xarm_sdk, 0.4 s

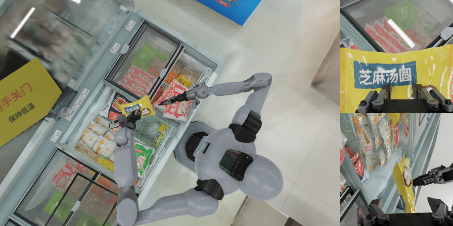R 451 -104 506, 68 68 -26, -2 37 93, 80. L 561 19 498, 22 -53 -82, -68 -69 26, 37. Camera 320 21 1627, 4 -9 -99, -85 -52 2
right.set_servo_cartesian([451.1, -103.8, 506.4, 105.8, 15.2, 139.4])
right.set_gripper_position(756)
left.set_servo_cartesian([561.0, 19.5, 497.7, 162.6, -30.7, -35.6])
left.set_gripper_position(346)

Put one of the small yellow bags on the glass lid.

right.set_servo_cartesian([451.2, -103.8, 506.6, 105.7, 15.2, 139.4])
right.set_gripper_position(754)
left.set_servo_cartesian([561.0, 19.6, 498.3, 162.6, -30.9, -35.6])
left.set_gripper_position(0)
